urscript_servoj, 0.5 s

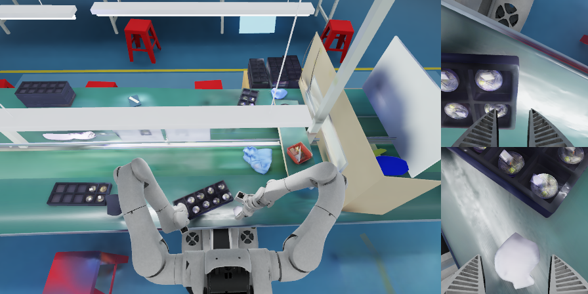R joints 28 -39 -154 -125 98 -20 -16, 368 -112 30, 14 25 -96, 87 -49 0, 89. L joints -30 23 166 -153 3 68 -27, 359 254 73, 41 19 -89, -43 90 -1, 41. Camera -106 37 1385, 57 -3 -82, -2 -100 2
servoj([0.4838, -0.6755, -2.6944, -2.1839, 1.7078, -0.3499, -0.2762]) # right
rq_move(67) # right
servoj([-0.5174, 0.3928, 2.8991, -2.6652, 0.0573, 1.1804, -0.4653]) # left
rq_move(169) # left

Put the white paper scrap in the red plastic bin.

servoj([0.4481, -0.6775, -2.6800, -2.1642, 1.6993, -0.3548, -0.2860]) # right
rq_move(65) # right
